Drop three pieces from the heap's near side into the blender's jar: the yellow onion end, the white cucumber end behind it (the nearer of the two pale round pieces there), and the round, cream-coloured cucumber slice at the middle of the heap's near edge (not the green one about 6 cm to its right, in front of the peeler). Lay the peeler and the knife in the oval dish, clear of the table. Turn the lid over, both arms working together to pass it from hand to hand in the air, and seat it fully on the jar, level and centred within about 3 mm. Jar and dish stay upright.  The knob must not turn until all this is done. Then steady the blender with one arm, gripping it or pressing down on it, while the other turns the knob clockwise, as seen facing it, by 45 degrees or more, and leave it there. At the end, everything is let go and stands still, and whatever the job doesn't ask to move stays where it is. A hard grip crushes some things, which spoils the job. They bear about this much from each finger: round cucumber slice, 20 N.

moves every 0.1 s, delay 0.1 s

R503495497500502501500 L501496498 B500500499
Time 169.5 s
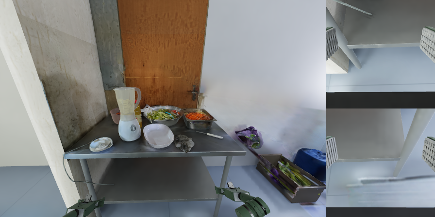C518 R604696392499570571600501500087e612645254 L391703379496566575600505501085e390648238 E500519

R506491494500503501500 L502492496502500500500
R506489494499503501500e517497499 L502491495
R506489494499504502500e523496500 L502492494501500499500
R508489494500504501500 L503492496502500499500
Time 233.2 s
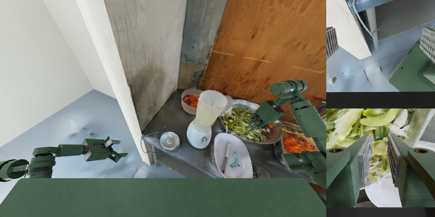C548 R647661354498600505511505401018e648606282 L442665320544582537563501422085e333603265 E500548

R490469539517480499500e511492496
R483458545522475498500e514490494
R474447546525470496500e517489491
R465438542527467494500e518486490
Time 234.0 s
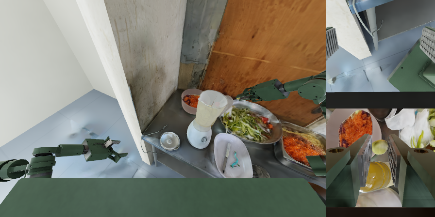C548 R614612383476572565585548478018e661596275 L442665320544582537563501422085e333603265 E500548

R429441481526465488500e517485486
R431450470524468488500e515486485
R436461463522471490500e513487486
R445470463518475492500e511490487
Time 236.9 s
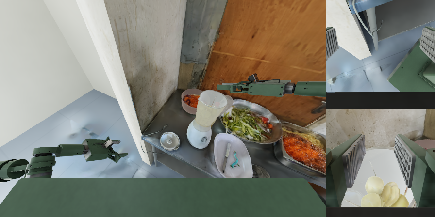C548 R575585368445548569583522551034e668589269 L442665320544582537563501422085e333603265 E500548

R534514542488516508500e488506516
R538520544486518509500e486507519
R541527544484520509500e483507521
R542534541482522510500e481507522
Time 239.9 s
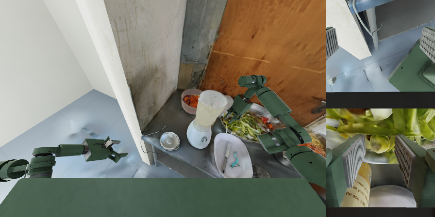C548 R623674376492600499525501403034e626597303 L442665320544582537563501422085e333603265 E500548

R499509499
R500506499
R500503500500500500495
R500501500500500500495
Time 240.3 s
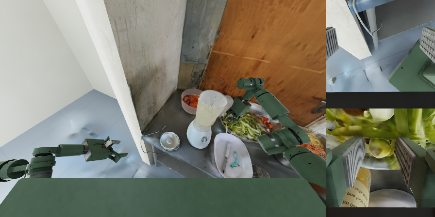C548 R623677376492600499525501403033e625598302 L442665320544582537563501422085e333603265 E500548

R500500500500500500493
R500500500500500500493
R500500500500500500493
R500500500500500500493
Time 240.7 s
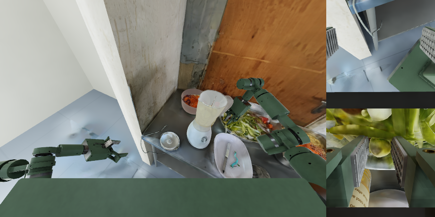C548 R623677376492600499525501403023e625598302 L442665320544582537563501422085e333603265 E500548

R500500500500500500493
R500500500500500500495
R500499500500500500495
R501493500500500500506
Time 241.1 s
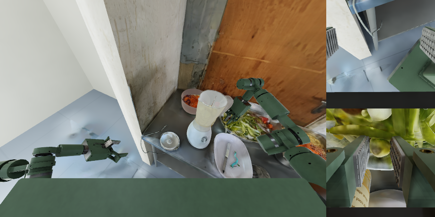C548 R623677376492600499525501403022e625598302 L442665320544582537563501422085e333603265 E500548

R501488500
R501486501
R501485501
R500490501
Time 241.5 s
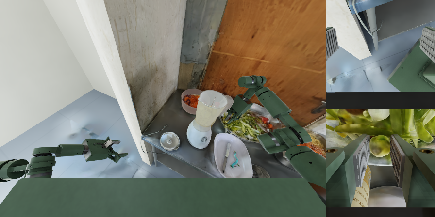C548 R624672376492600499525501403022e626596303 L442665320544582537563501422085e333603265 E500548

R500490501
R501487500
R501485501
R501485501
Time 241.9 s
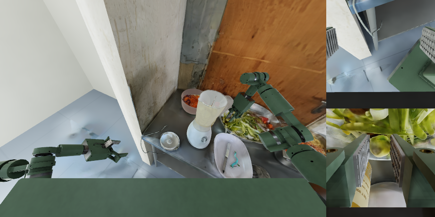C548 R624667376492600499525501403022e626595303 L442665320544582537563501422085e333603265 E500548

R500491501
R500497500
hold
hold
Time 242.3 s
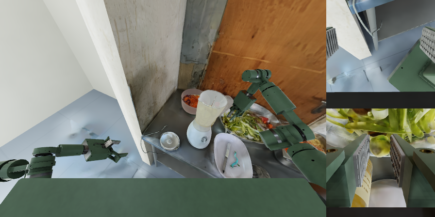C548 R624665376492600499525501403022e627594304 L442665320544582537563501422085e333603265 E500548

hold
R500498502501499501500e501499500
R501494509504497501500e504499499
R501488517508494501500e509499497
R501482523511491501500e513500494
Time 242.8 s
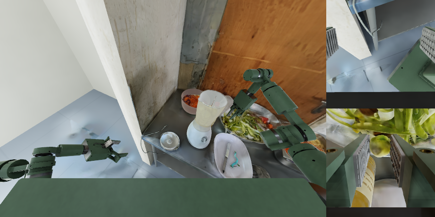C548 R624662380491599505530508405022e629594303 L442665320544582537563501422085e333603265 E500548

R502475528515489501500e516501492
R501468531518487500500e520502490
R498461531520484499500e523501488
R495454529522482498500e524500486
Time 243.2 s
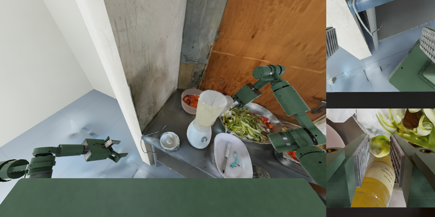C548 R623648394487595529549532419022e637594299 L442665320544582537563501422085e333603265 E500548

R492448525523481497500e526500484
R487444519523479496500e527498483
R481440511524477494500e527498481
R475439501524477492500e527498478
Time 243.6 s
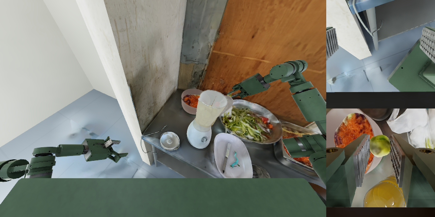C548 R617623402478580556573551454022e648594291 L442665320544582537563501422085e333603265 E500548

R469442491524476491500e526497477
R464445482523476490500e526496476
R460451472521477490500e524494476
R458459465519477490500e521494477
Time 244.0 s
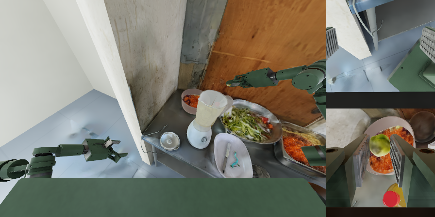C548 R600599395465562571588547503022e659592281 L442665320544582537563501422085e333603265 E500548

R456465459518477490500e520494477
R457472455517479490500e518494478
R461480455514482491500e515494480
R464486456512483492500e513493482
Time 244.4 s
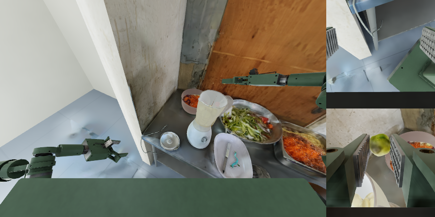C548 R581586376450550571586528542022e666590272 L442665320544582537563501422085e333603265 E500548

R469490460510485493500e511494484
R475495465507489495500e508495487
R482497474505492496500e506497491
R490499485503495498500e503498494
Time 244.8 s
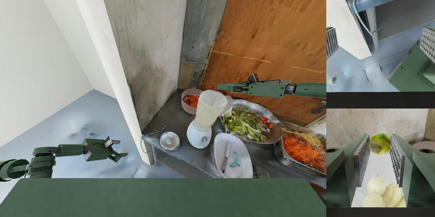C548 R569583361441546566579515559022e670588266 L442665320544582537563501422085e333603265 E500548

R496499494e502499497
hold
hold
hold
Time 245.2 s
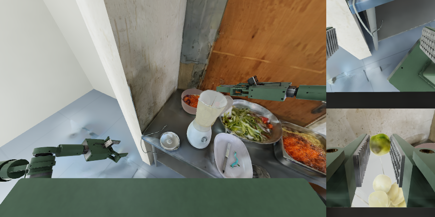C548 R568583359440545566578515561022e671588265 L442665320544582537563501422085e333603265 E500548

hold
R500499500500500500514
R500499500500500500513
R500500500500500500511
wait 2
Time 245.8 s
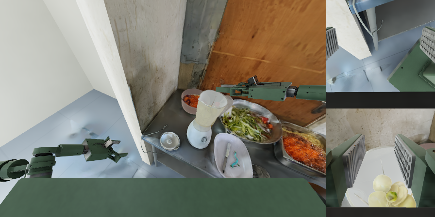C548 R568583359440545566578515561033e671588265 L442665320544582537563501422085e333603265 E500548

hold
hold
hold
hold
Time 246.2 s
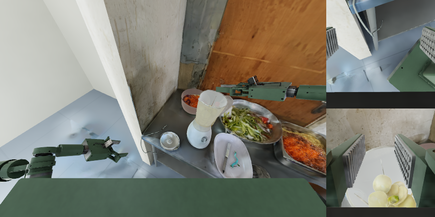C548 R568583359440545566578515561033e671588265 L442665320544582537563501422085e333603265 E500548

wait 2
R502500503e499500502
R508500511498503501500e498500504
R516501522496507503500e496501508
R522503532494510504500e493503511
R529507539492513505500e491504515
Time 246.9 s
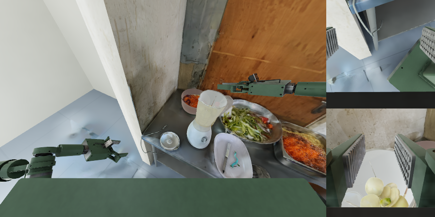C548 R575584368445547569583521552033e669589268 L443665320544582537563501422085e333603265 E500548

R534511543490516507500e489505516
R539517545488518508500e487505518
R543523546486519508500e484505520
R546530545484521509500e482505522
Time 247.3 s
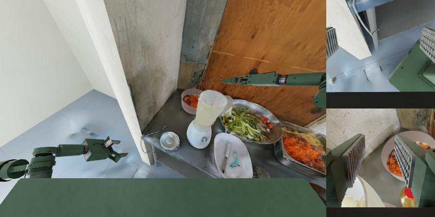C548 R593592388459555572590538522033e663591276 L443665320544582537563501422085e333603265 E500548

R547537541483523510500e480505523
R545544533481523510500e479504522
R542550526480523509500e477503524
R538554517479523508500e476502523
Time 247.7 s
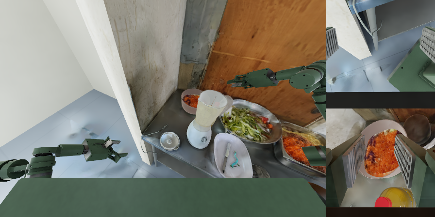C548 R614612403475571566583551477033e654593286 L442665320544582537563501422085e333603265 E500548

R533559507478523507500e475501522
R528560498478523506500e474501520
R523558488478522505500e474501519
R517555481478521504500e474500518
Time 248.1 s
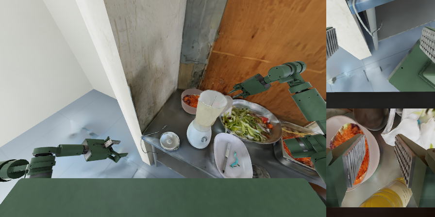C548 R628638402488588545562542434033e644593295 L442665320544582537563501422085e333603265 E500548

R512551475479520503500e475499516
R508545471480518501500e477499514
R505538469482515500500e479498512
R503530470484513499500e481498509
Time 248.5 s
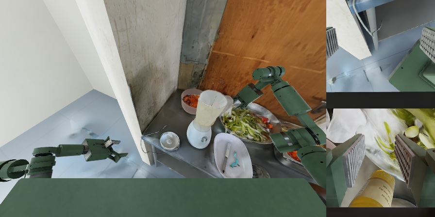C548 R632659390495598519539519410033e634593301 L442665320544582537563501422085e333603265 E500548

R501524472486512499500e483498508
R500518476489509499500e487499506
R500512482492506499500e491499504
R499506490496503499500e495499502
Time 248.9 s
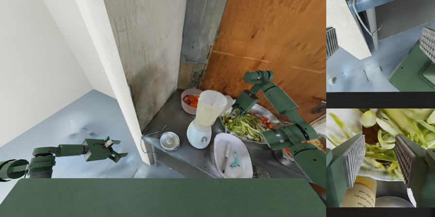C548 R633667379498600502526502403033e628593304 L442665320544582537563501422085e333603265 E500548

R499502497e498500500
hold
hold
hold
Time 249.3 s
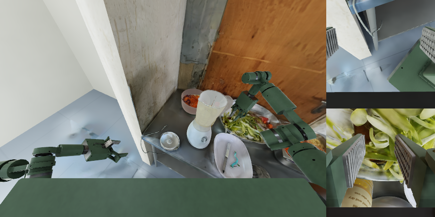C548 R633668379499600501525501403033e627593304 L442665320544582537563501422085e333603265 E500548

hold
R501505499
R501511499
R501514499
R501513499
R501512499
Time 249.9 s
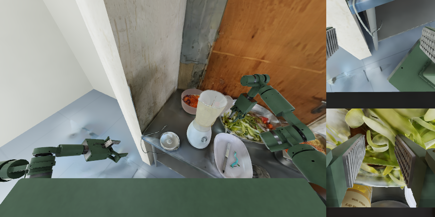C548 R633673378498600501525501403033e627595303 L442665320544582537563501422085e333603265 E500548

R500512499
R500510499
R500506500
R500503500499500500495
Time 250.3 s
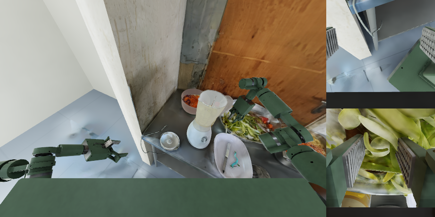C548 R633677378498600501526501403034e626596303 L442665320544582537563501422085e333603265 E500548

R500501499499500500495
R500499500500500500493
R500500500500500500493
R501500499500501500493
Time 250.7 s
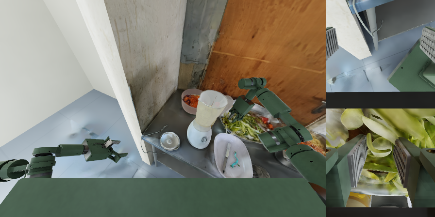C548 R633677379498600501526501403026e626595303 L442665320544582537563501422085e333603265 E500548

R501500499500501500493
R500501499500500500493
R500500499500500500493
R500500499500500500495
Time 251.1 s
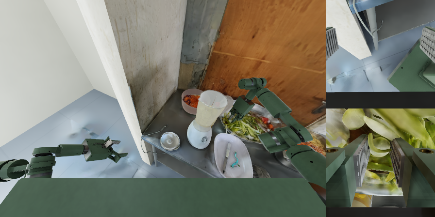C548 R633677379499600501525501403022e626595303 L442665320544582537563501422085e333603265 E500548

R500500500500500500495
R500494500500500500506
R500488499
R500486500
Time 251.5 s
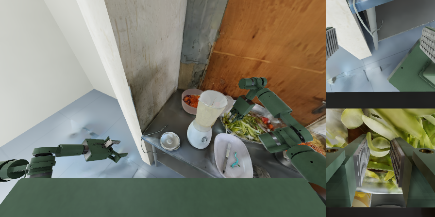C548 R633675378499600501526501403022e626595303 L442665320544582537563501422085e333603265 E500548

R500486501
R500491501
R501491501
R500487500
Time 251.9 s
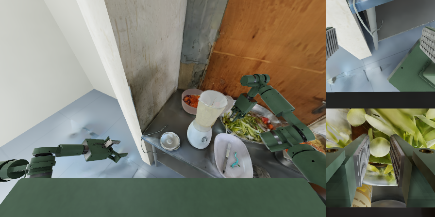C548 R633671378499600501526501403022e627594303 L442665320544582537563501422085e333603265 E500548

R500485500
R500485500
R500490501
R500497501
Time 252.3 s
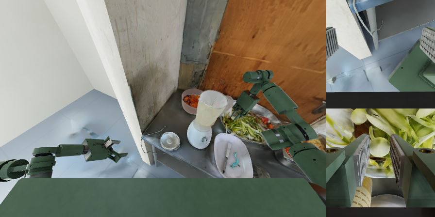C548 R633665378499600501525501403022e628592304 L442665320544582537563501422085e333603265 E500548

hold
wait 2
R500498502e500498501
R500494508503497500500e503499499
R500489516507494501500e508501496
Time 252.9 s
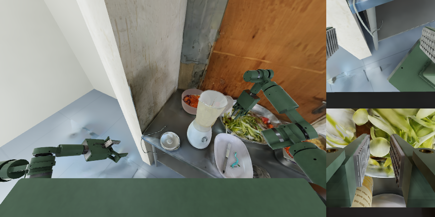C548 R633664380498600503527503404022e629592304 L442665320544582537563501422085e333603265 E500548

R500484522510492502500e512502494
R499477527513489501500e516502492
R497471530516487501500e519503490
R495464531518485500500e521503488
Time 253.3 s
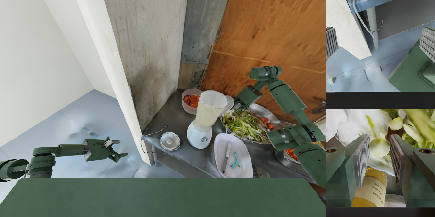C548 R632654391494597522542522412022e635592301 L442665320544582537563501422085e333603265 E500548

R492457529520483499500e523502486
R488452526521481498500e524501484
R484447520521479497500e525500484
R479443513522478495500e525499482
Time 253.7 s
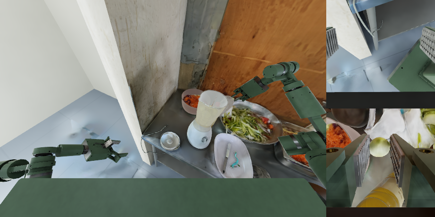C548 R626633403486586548566545439022e645593294 L442665320544582537563501422085e333603265 E500548

R473441505522477494500e525499480
R467443496522477493500e525498479
R463445487522477492500e525497477
R459450476520476491500e523496477
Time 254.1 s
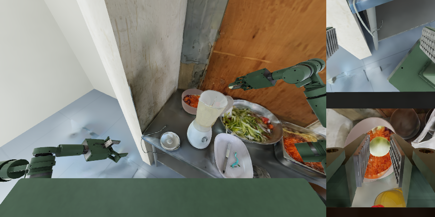C548 R611607402473568568585550484022e655593285 L442665320544582537563501422085e333603265 E500548

R455455469519477490500e520495479
R454461462518478490500e520495478
R454468457516479491500e518494478
R456475454514480492500e516494479
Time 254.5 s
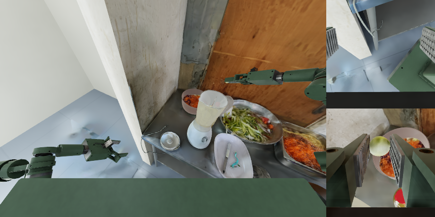C548 R590590386457553573589536527022e664591275 L442665320544582537563501422085e333603265 E500548

R460482454512482492500e514495481
R463487455511484493500e512494483
R468492459509486494500e510495485
R476496466507489495500e507496488
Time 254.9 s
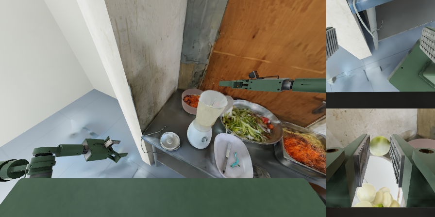C548 R573584366444547569582519554022e669589268 L442665320544582537563501422085e333603265 E500548

R483497475505492497500e505497491
R490499485502495498500e503497496
R497499495e501498499
hold
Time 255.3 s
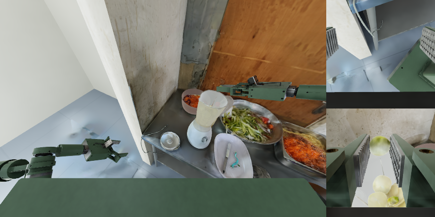C548 R568583359440546566578514561022e671588265 L442665320544582537563501422085e333603265 E500548

hold
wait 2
R500500500500500500514
R500500500500500500514
R500500500500500500511
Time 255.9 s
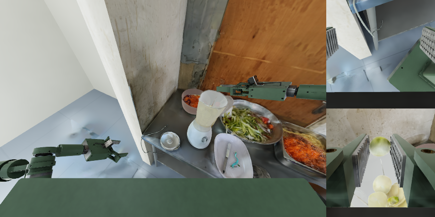C548 R568583359440546566578514561032e671588265 L442665320544582537563501422085e333603265 E500548

hold
hold
hold
hold
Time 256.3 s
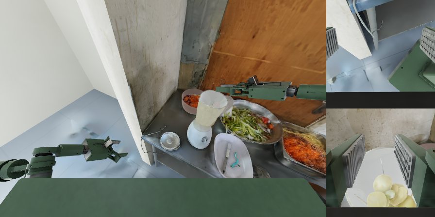C548 R568583359440546566578514561034e671588265 L442665320544582537563501422085e333603265 E500548

hold
hold
hold
hold
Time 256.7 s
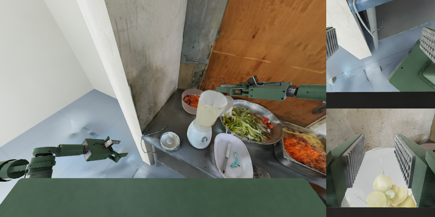C548 R568583359440546566578514561034e671588265 L442665320544582537563501422085e333603265 E500548

hold
hold
hold
hold
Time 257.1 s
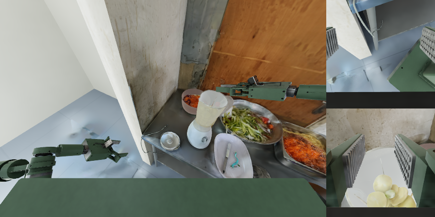C548 R568583359440546566578514561034e671588265 L442665320544582537563501422085e333603265 E500548

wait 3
B500500494
B500500488
B499499484
B499499481
B499498479
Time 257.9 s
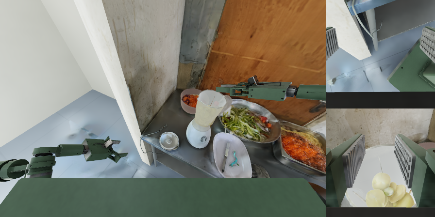C548 R570583359441546566578514560034e671588264 L443665321544582537562501422085e334603267 E500548

B498497479
B498497479
B498497479
B498497478
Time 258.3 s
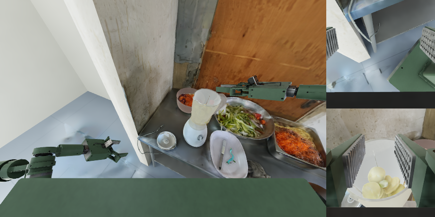C547 R568577360441546567579514560034e669581264 L441658322544582536562501422085e332597268 E500548

B498497478
B498497478
B498497478
B498497479
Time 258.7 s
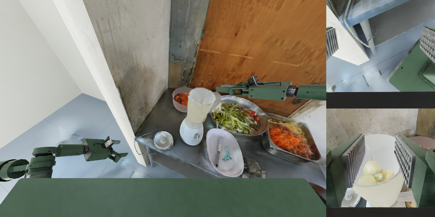C547 R568582358441546566579514560034e669587263 L442664320544582537562501422085e332602266 E500548

B498497479
B498497479
B498497479
B498497478
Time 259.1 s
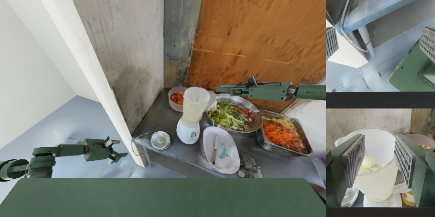C548 R568583356440546566578514561034e670587262 L442664318544582537563501422085e332603263 E500548

B498498478
B497498478
B497497478
B497497479
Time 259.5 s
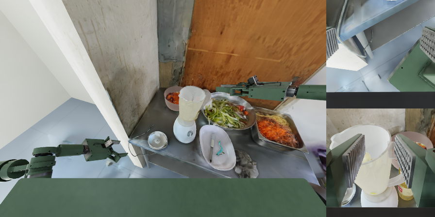C548 R568583356440546566578514561034e670587262 L442664318544582537563501422085e333603263 E500548

B498497479
B498497479
B498497479
B498497478
